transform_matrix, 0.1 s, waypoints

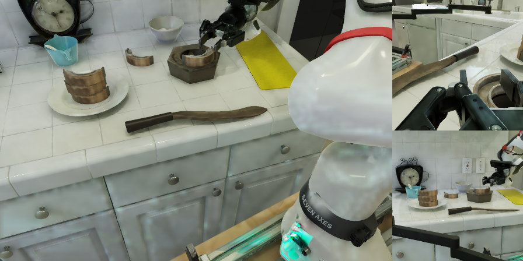R 517 -58 316, -46 88 -13, 88 47 2, 46. Camera -130 374 714, 62 -38 -69, -51 -86 1
matrix: -0.077 0.884 -0.460 0.517 0.102 0.466 0.879 -0.058 0.992 0.021 -0.126 0.316; gripper: 0.046

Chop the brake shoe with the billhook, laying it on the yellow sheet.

matrix: -0.064 0.890 -0.452 0.519 0.117 0.457 0.882 -0.064 0.991 0.003 -0.133 0.324; gripper: 0.047
